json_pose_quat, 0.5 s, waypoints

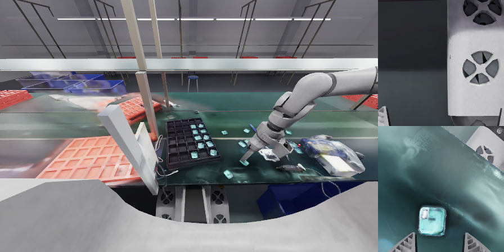R 118 -288 65, 11 9 -99, -60 80 0, 50. L -176 288 -242, 37 0 -93, 0 -100 0, 118. Base. Camera -229 24 564, 78 0 -63, 0 -100 0
{"right": {"position": [0.118, -0.288, 0.065], "rotation": [0.066, -0.315, 0.947, 0.024], "gripper": 0.050}, "left": {"position": [-0.176, 0.288, -0.242], "rotation": [0.000, -0.982, 0.001, -0.187], "gripper": 0.118}, "base": [0.000, 0.000, 0.000]}

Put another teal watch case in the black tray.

{"right": {"position": [0.122, -0.296, 0.060], "rotation": [0.072, -0.293, 0.953, 0.022]}, "left": {"position": [-0.177, 0.287, -0.241], "rotation": [0.001, -0.983, -0.001, -0.186]}}
